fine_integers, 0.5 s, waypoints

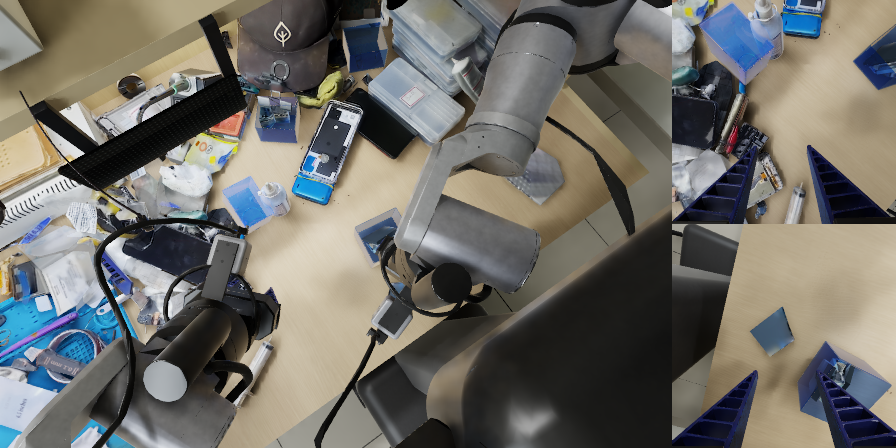R 156 37 80, -3 7 -100, 93 37 0, 59. L 271 253 121, 35 -35 -87, -71 -71 0, 51. Camera 144 183 732, 22 -15 -96, -55 -84 0
15573,3733,7951,-17214,-25511,-606,5934,27107,25258,12142,26375,-10944,7008,5121

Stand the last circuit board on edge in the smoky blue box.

13795,4146,3477,-10292,-27928,-960,6044,27070,25180,12127,26463,-10960,6934,5068
